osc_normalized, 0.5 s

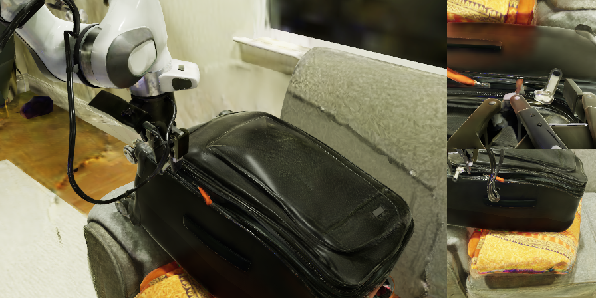R 623 157 415, 17 0 -99, -3 100 0, 48. Camera 112 -534 907, 61 63 -48, 72 -69 0

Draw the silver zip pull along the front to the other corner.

[0.001, -0.002, -0.001, 0.000, 0.000, 0.000, 0.82]
